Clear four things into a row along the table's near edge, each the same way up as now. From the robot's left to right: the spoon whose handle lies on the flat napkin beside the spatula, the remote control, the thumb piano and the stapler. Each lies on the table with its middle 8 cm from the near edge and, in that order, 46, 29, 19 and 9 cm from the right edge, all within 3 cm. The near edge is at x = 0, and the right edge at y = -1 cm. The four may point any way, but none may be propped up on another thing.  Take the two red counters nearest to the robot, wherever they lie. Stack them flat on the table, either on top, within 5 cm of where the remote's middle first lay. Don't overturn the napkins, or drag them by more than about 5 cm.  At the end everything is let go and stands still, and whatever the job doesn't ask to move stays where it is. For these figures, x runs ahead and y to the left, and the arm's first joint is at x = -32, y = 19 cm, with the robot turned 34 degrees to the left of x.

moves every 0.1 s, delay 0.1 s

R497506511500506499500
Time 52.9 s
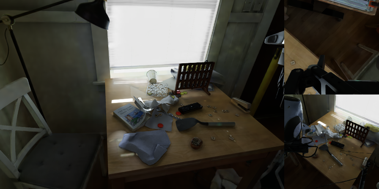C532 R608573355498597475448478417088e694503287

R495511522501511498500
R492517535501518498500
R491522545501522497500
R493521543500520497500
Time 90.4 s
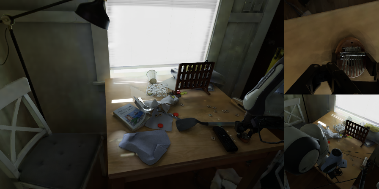C532 R640663411499600500400499499055e645502353

R500500499500500500513
hold
R499498499
R499498499
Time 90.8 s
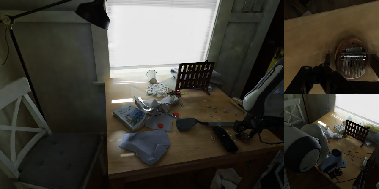C532 R640664412500600500400500499071e645502354

R499498499
R499498499
R499498499
R499498499
R499498499
R499498499
R499498499
R500498499
hold
hold
hold
R500500498
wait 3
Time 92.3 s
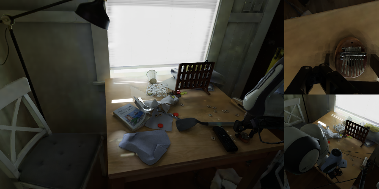C532 R640663411500600500400500499071e645502353

R500487500
R500475500
R502453502499498500500
R503436503498496499500
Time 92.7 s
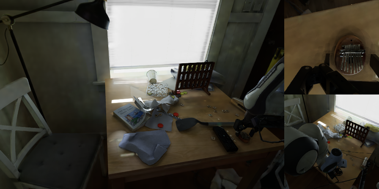C532 R640660412499600501400499498071e646500350

R510431517499494500493
R517432531499492500493
R523451540499493500495
R526470545498492498500
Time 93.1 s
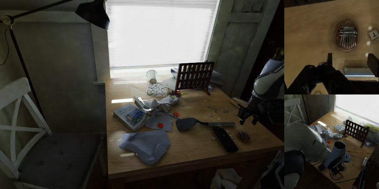C532 R641642418498600501400498492064e653494338

R528486547498493497500
R524497537497494496500
R524504540497495497500
R524508543497494497500
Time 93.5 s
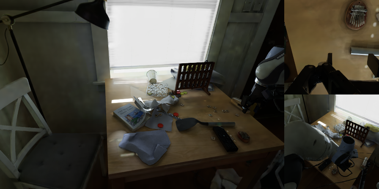C532 R647634429498600503401498487064e655494338

R526508549497494498500
R523509541497495498500
R523509543497495498500
R523509545497495498500
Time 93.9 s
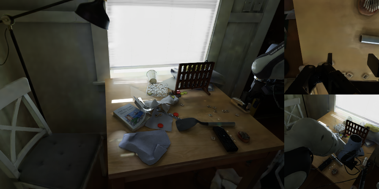C532 R652634439498600503402498482064e652497345

R524508550497494498500
R520508542497495498500
R520509544496495498500
R520509546496495499500
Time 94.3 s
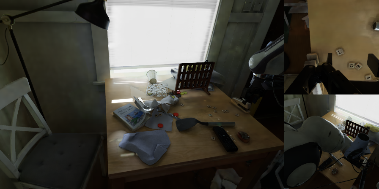C532 R657634450499600503402499478064e651501352

R521509551497494499500
R519509543497495499500
R519510543497495499500
R517510541497495499500
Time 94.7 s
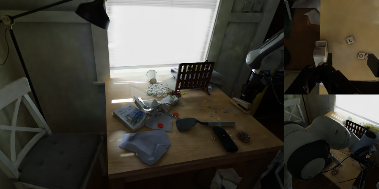C532 R662634461499600502404500474064e650505360

R516509541497495500500
R516509538497496500500
R514509532498497500500
R512509527498497500500
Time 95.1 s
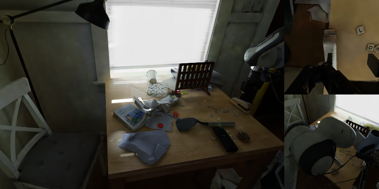C532 R666634471500600502404500470064e650510366

R509509523498497500500
R508508520497497500500
R507508518497498500500
R507508517497498500500
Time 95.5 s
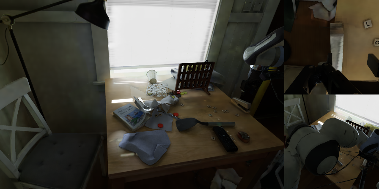C532 R668634476500600502405500469064e651514370

R507508516498498500500
R507508516498498500500
R507507513
R505507510
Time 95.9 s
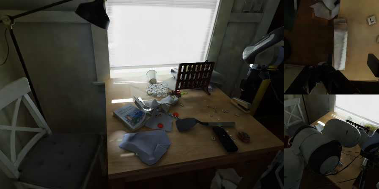C532 R669634479500600502405501468064e651515372

R504507508
R503507506
R503507506
R503507505
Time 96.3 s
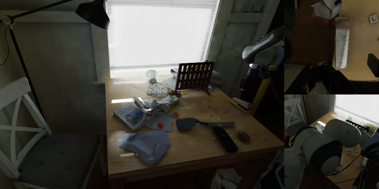C532 R669635480500600502405501467064e651517373

R503507505
R503505504
R501503503
hold
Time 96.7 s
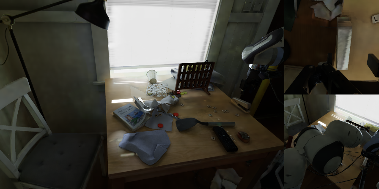C532 R670636481500600500406500467064e651518375

hold
R499498499
R500498498
R500498498
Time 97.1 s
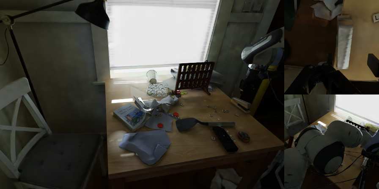C532 R670637482500600500406500467064e651519376

R500499498
R500499498
R500499498
R500499498
R500499498
R501508501
R501517504500499500500
R502530506
R502541509
R503546511
R503548514
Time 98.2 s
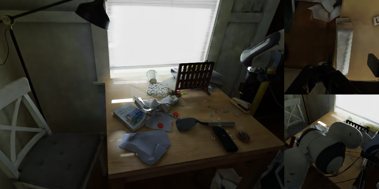C532 R670643480499600498406498466064e651522378

R503547514503499499500
R502545513503499499500
R502541510503499499500
R502537507503499499500
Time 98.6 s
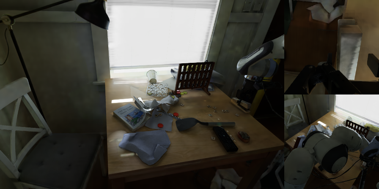C532 R670655480499600497406498466064e651528382

R502525508503499499500
R502516509503499499500
R501508510503499499500
R501504511503499499500
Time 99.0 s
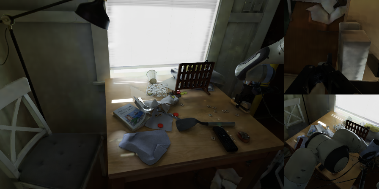C532 R670662480499600497406498466064e651531384

R501504510503499500500
R501505509503499500500
R502505508
R502505505
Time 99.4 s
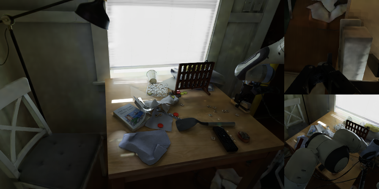C532 R670662481499600498406499465064e652532384

R501503503501500499460
R500501502501500500460
R499499501500500500460
R499499500500500500460
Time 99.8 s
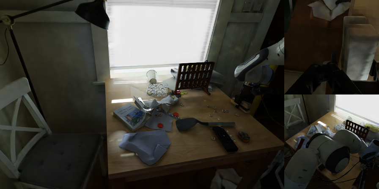C532 R671663482500600500406500465047e652533385

R500499499500500500460
R500499498500500500465
R500499498500500500465
R500499498500500500465
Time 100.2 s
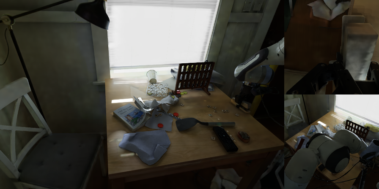C532 R670663483500600500406500465035e652533385

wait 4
R500488498
R500478498
R500463498
R500451498
R501456495
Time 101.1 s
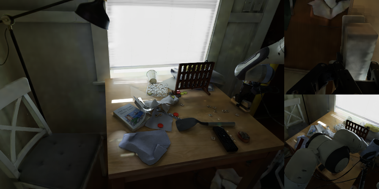C532 R670660484499600501406500465035e652532384

R501467492
R501480489497500498490
R501489489497500498490
R502492490496500498490
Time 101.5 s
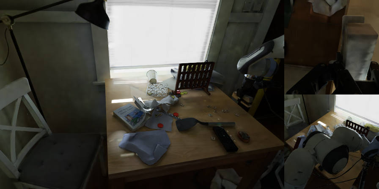C532 R670653485498600502406499466035e652527382

R502492493497500498490
R502492496
R501494499
R500497499
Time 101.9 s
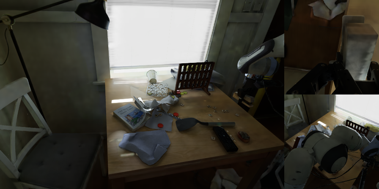C532 R670651482499600500407499464035e652526381

hold
hold
R500502501
R500501501
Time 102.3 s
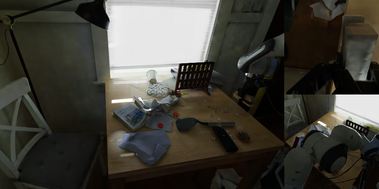C532 R670650482500600499406499465035e651526381

R500501502
R500501502
R500501502
R500501502
R500501502
R499501490
R498501478
R496500464501501500490
R495498455
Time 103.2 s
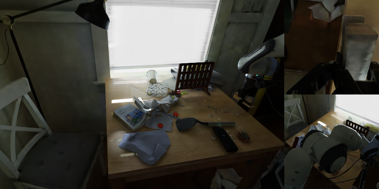C532 R670651479500600498406499466035e651524380

R494495449502502500490
R493494445
R493493444502502500490
R494493443502502500490
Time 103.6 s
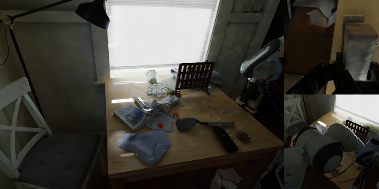C532 R669652467500600498406499467035e650518374

R496493457502502500490
R496493457503502500490
R496493457503502499490
R495494452503502499490
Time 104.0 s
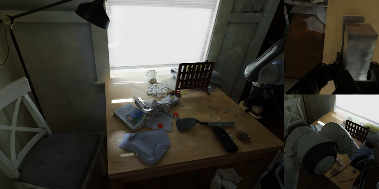C532 R667652453499600497405498469035e650511367

R496494461503502499490
R495494460503502500490
R496494458503502500490
R496495453503502500490
